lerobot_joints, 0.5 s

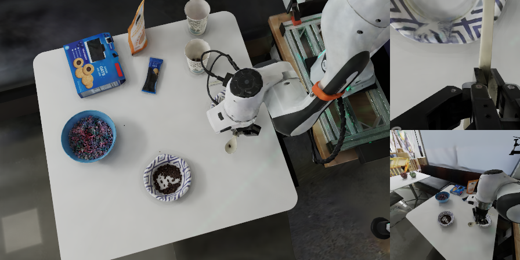R joints -63 -5 82 -153 15 150 -47, 386 128 99, -4 3 -100, -79 61 5, 11. Camera 590 391 1126, -7 -28 -96, -97 26 0
{"j1.pos": -63.0, "j2.pos": -5.2, "j3.pos": 82.3, "j4.pos": -153.1, "j5.pos": 15.1, "j6.pos": 150.0, "j7.pos": -47.0, "grip.pos": 12}

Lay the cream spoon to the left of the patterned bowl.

{"j1.pos": -77.6, "j2.pos": -10.1, "j3.pos": 105.7, "j4.pos": -156.1, "j5.pos": 25.1, "j6.pos": 157.1, "j7.pos": -26.2, "grip.pos": 0}
